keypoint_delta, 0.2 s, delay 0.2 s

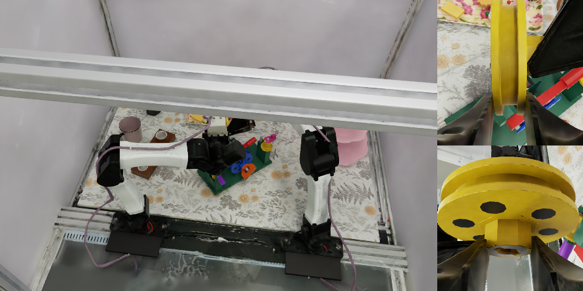R 35 997 858, -95 25 -17, 15 87 47, 32. L 6 989 815, 9 23 97, 99 -14 -6, 22. Camera 1262, 0 78 62, 100 0 0

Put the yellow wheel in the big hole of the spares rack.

R500499500498489494502513507 L502500500478504502521498499
